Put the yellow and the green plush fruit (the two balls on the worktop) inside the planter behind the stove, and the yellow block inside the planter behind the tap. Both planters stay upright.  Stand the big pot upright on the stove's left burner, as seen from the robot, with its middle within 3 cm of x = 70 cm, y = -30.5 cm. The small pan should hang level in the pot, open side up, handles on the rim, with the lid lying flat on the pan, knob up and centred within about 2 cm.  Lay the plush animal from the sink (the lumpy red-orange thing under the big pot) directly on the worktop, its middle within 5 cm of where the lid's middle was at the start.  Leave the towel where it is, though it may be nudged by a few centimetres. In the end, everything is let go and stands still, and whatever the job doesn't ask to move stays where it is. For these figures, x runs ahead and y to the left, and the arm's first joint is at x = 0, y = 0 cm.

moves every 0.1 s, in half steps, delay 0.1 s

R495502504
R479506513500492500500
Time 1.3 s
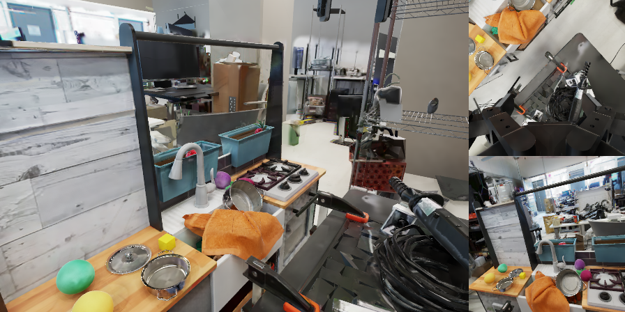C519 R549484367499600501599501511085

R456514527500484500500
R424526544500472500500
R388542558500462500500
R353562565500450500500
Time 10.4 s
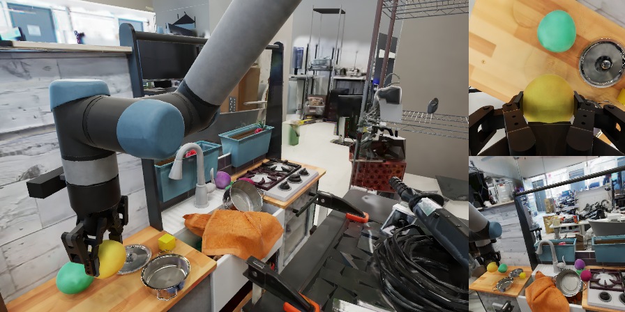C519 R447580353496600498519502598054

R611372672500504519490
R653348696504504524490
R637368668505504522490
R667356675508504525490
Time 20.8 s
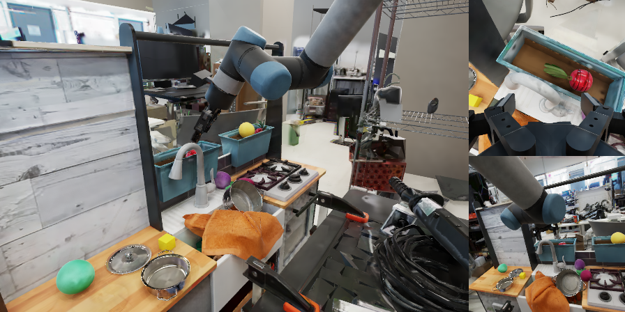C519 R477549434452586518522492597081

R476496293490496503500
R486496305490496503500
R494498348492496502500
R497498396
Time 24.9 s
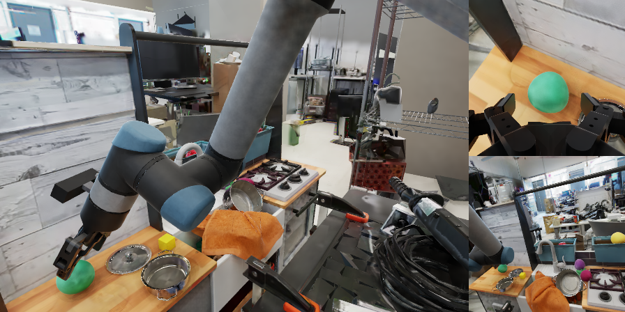C519 R426592357448586500515509598081

R484534501
R483536499
R483538499
R482538497
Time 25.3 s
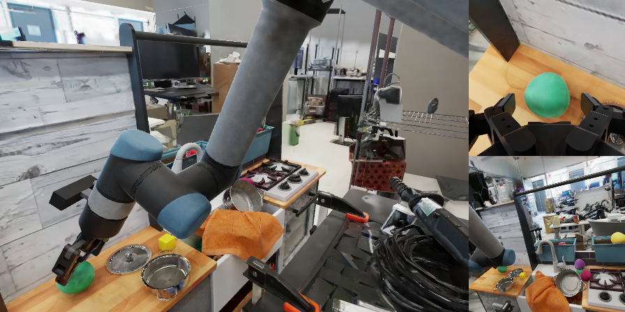C519 R425596358448586500515509598081

R482538497
R482538497
R485530499
R489522497
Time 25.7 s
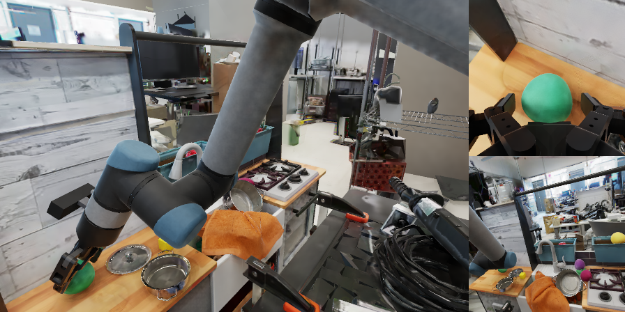C519 R423600358448586500515509598081

R493514498
R495508497
R497506497500500500460
R497504499500500500460
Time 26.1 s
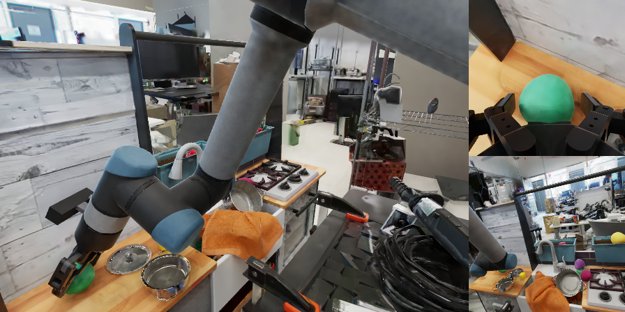C519 R422602358448586500515509598081

R499502498500500500460
hold
R500500500500500500460
R500500500500500500460
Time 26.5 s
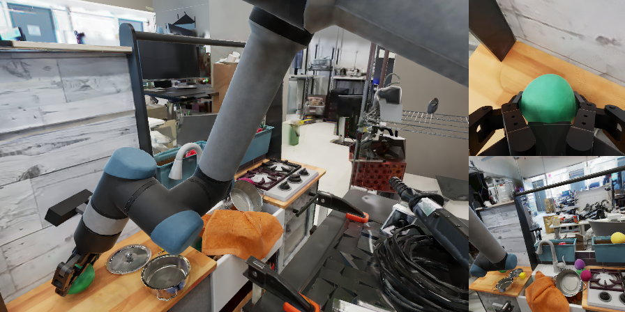C519 R421603358448586500515509598054

R504490501500500500460
R506482500500500500460
R511472501500500500460
R511464501
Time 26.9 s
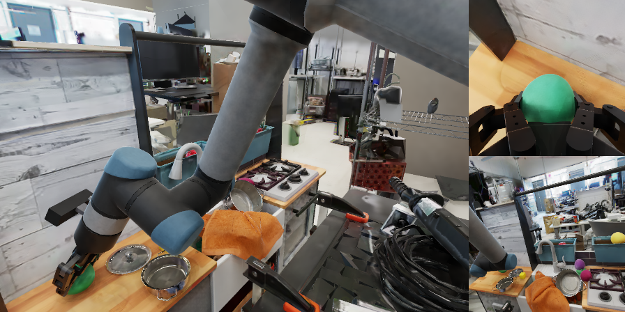C519 R422602357448586500515509598052

R513460502
R514456504
R514456504
R514454504
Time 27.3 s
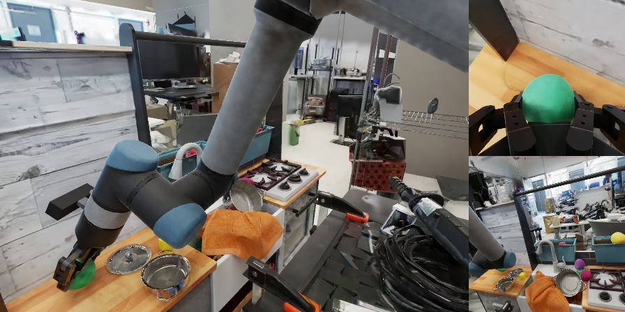C519 R423599357449586500515509598052

R512454504
R512454504
R509464503
R508472504
